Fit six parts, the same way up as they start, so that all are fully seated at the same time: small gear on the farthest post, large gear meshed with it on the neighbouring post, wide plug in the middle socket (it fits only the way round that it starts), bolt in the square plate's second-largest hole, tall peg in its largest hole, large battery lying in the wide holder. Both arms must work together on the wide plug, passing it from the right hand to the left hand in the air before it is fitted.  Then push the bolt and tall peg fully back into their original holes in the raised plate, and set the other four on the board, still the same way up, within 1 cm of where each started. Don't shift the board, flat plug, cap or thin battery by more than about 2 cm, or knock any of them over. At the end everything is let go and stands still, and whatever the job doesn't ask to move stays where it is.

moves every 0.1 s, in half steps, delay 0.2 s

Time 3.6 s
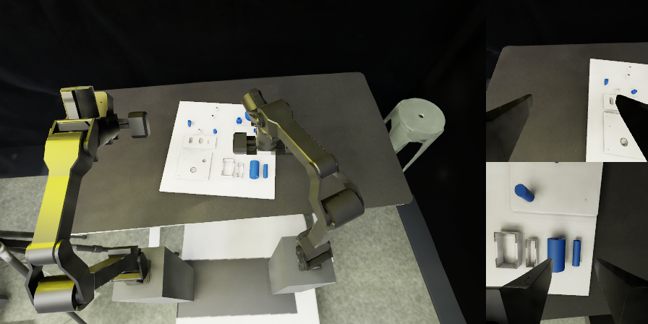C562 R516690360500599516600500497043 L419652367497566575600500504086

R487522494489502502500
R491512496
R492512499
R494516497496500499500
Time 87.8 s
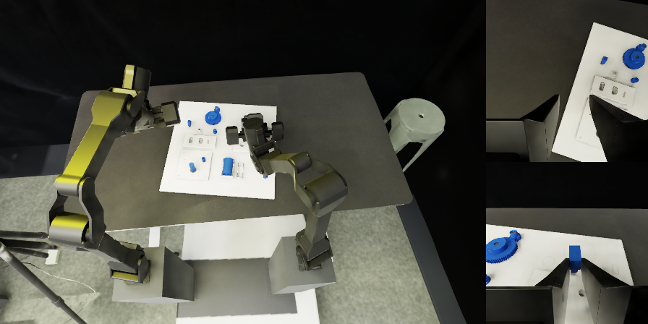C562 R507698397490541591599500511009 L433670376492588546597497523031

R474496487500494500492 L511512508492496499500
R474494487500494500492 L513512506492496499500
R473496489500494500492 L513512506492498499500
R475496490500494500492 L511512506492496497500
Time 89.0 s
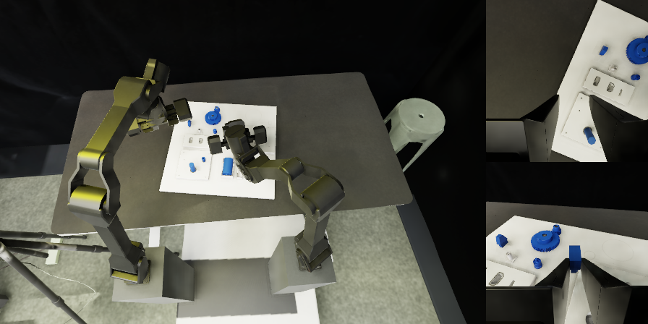C562 R491697389478542588597500524009 L440678380492595530595498531031

R473498489500494500492 L513514506492496499500
R472498487500494500492 L513512508492496497500
R472498487500494500492 L511514506492496497500
R472498487500494502492 L511514506492496497500
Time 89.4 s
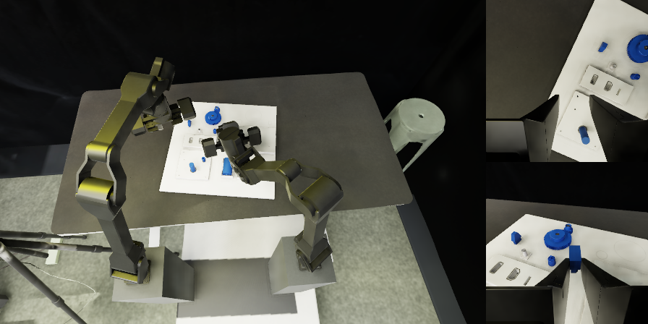C562 R486696387475542587596499528009 L442680381493597525594498534031

R473500489500494502492 L511512506492496499500
R472498489500492500492 L513512508492496499500
R473498489500494500492 L511512506492496499500
R473498489502494500492 L511512504494496497500
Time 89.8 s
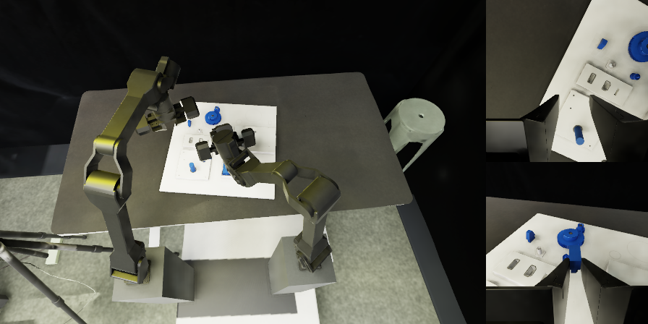C562 R480696385471542586595500532009 L444683382493598520593499537031

R474500487500494500492 L511508504494498499500
R474498487500494500492 L513508504494498499500
R472498487500494500492 L511508504494498497500
R472498489500494500492 L511510504494496497500
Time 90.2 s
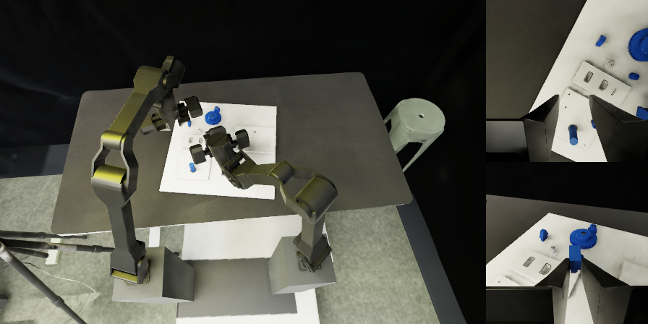C562 R475696382467541585593500536009 L446685383494599515592500539031

R472500489500494500492 L511508504494498499500
R472500487500492500492 L511508504494496499500
R474500487500494500492 L511508504494498497500
R485500493 L518508503
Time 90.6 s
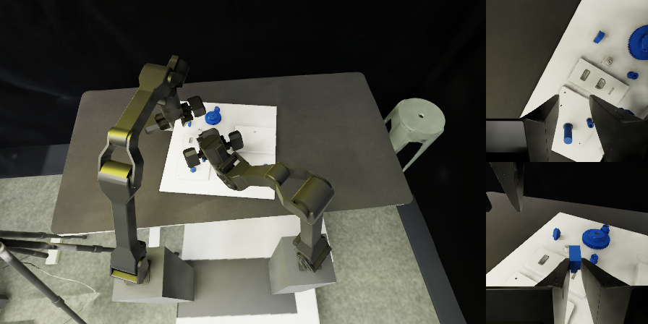C562 R469696379463542583591500540009 L449687384495599511591501541031

R496500499 L524508504
L526510503
L526508505
L522508504
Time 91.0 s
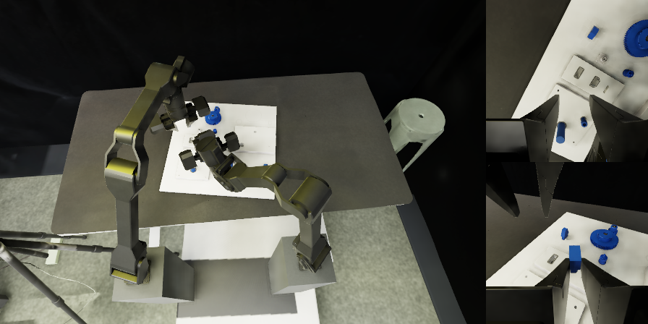C562 R467696378462542582591500542009 L452689384496600509591500541031

L520506503
L514506502
L514504502
L514504502
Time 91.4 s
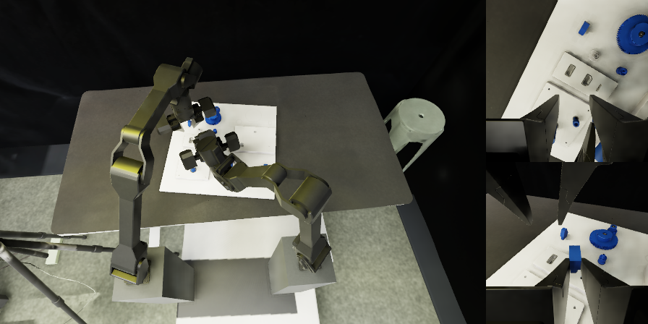C562 R467696378462542582591500542009 L457690385496600509591500541031

L514504502
L512504502
L510504500
L510502500
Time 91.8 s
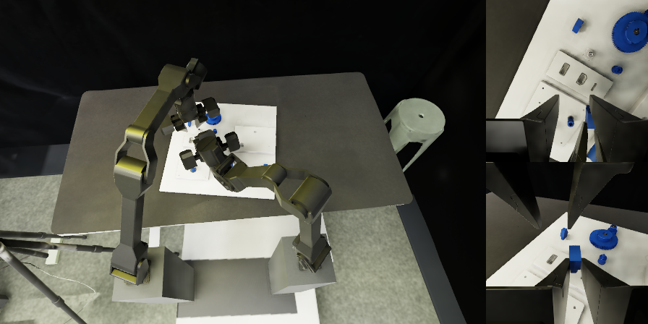C562 R467696378462542582591500542009 L459691385496600509591500541031

L508504499
L510502502
L510504502
L510504502
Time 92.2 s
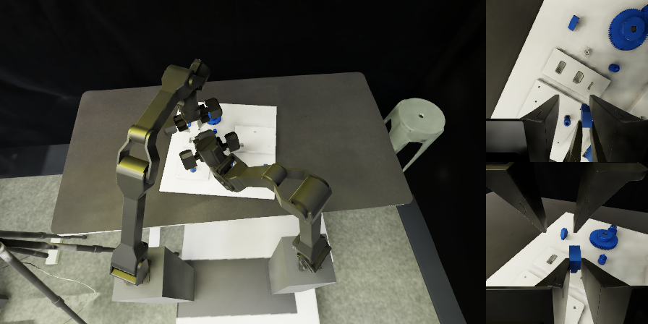C562 R467696378462542582591500542009 L461692385496600509591500541031

L508502501
L508502501
L508502499
L508504499
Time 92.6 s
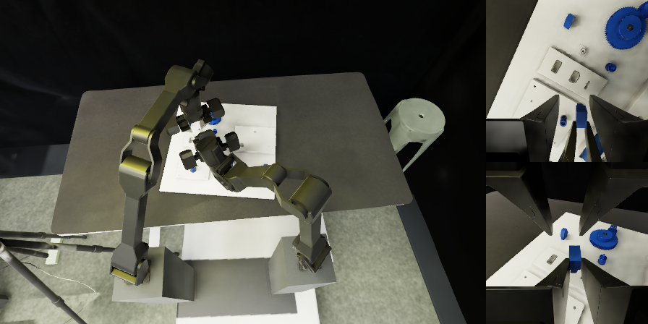C562 R467696378462542582591500542009 L463692386496600509591500541031

L510502502
L506502501
hold
hold
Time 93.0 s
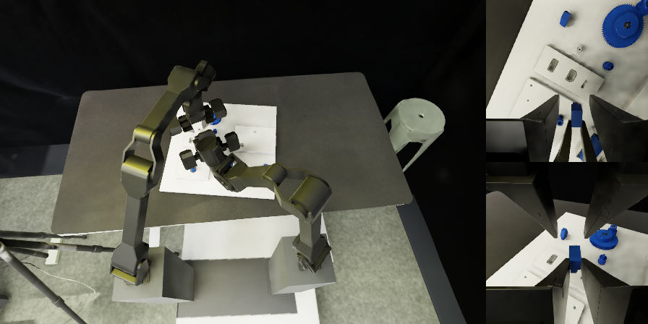C562 R467696378462542582591500542009 L464693386495600509591501541031

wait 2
L500504498
L503506496
L505506495
L505504497
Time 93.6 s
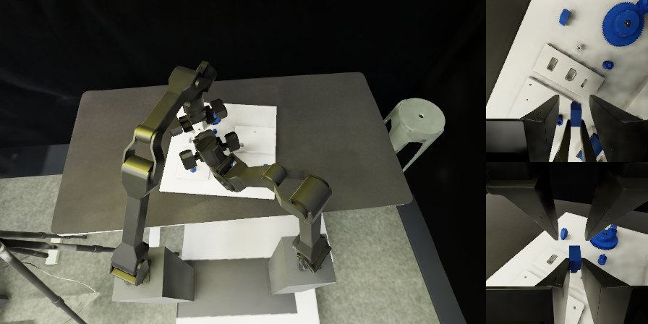C562 R467696378462542582591500542009 L465693385495600508591501541031

L505504497
L505504495
L503506494
L503506496
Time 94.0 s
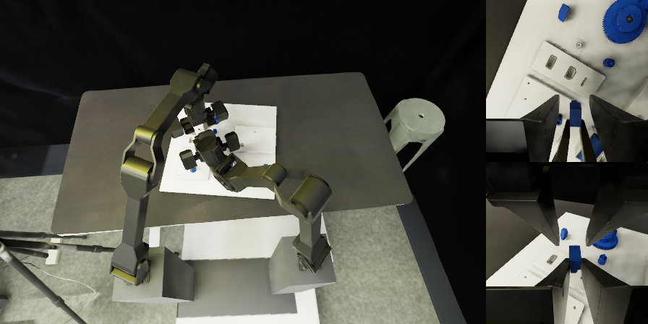C562 R467696378462542582591500542009 L465695384495600508591501541031

L503506496502500498500
L505504497
L505504495
L505504495
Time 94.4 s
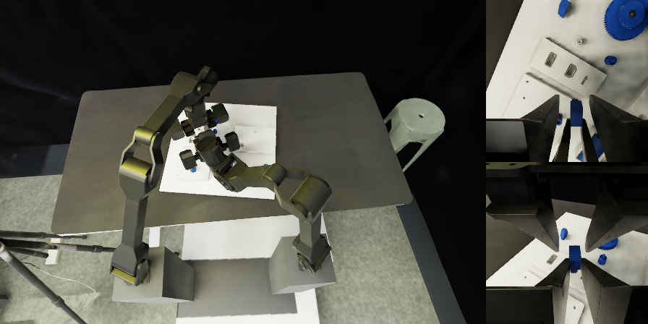C562 R467696378462542582591500542009 L466696383496599509591500541031

L502502498
hold
hold
hold
